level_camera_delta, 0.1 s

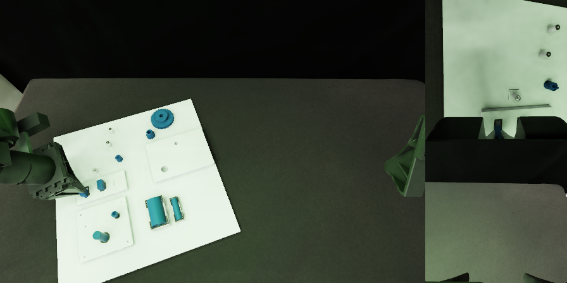R 286 335 132, 2 68 73, 100 -1 -2, 74. L -312 529 162, 11 95 29, 91 -22 35, 7. Camera 567, -2 88 47, 100 2 0

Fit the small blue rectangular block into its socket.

R500500500500500500500 L496502504500500502493
